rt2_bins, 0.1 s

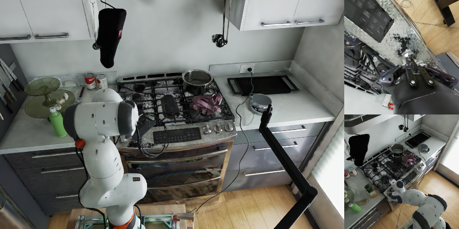R 490 -6 45, 37 5 -93, -68 69 -23, 15. Camera -508 -210 1044, 76 -2 -65, -2 -100 0

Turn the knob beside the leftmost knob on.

0 128 128 128 123 128 142 255
